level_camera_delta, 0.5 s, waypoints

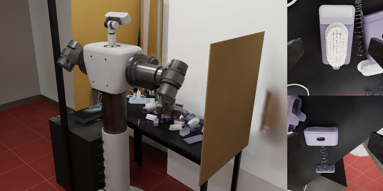R 113 791 1794, -11 99 0, -8 -1 -100, 90. L 66 785 2091, 1 100 2, 63 1 -78, 90. Camera 894, 0 34 94, 100 0 0

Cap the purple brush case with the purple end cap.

R475517529501502501499 L498504496499500502498
